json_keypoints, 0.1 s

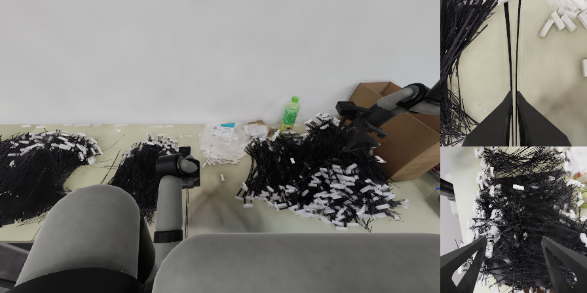R 477 -335 235, 5 37 -93, 99 -13 0, 79. L 438 183 51, 39 4 -92, 7 -100 -1, 8. Base. Camera 64 62 635, 69 0 -72, 0 -100 0
{"right": {"points": [470.4, -379.3, 346.6, 427.2, -328.4, 235.2, 525.8, -340.9, 235.6]}, "left": {"points": [391.0, 179.1, 161.5, 438.5, 169.7, 50.8, 436.6, 197.3, 51.1]}, "base": [0.0, 0.0, 0.000]}

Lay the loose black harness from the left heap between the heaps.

{"right": {"points": [470.5, -378.7, 344.8, 426.9, -327.7, 233.5, 526.1, -340.4, 233.7]}, "left": {"points": [391.0, 172.7, 151.2, 436.4, 166.2, 39.7, 434.6, 187.3, 39.8]}, "base": [-0.1, 0.2, 0.000]}
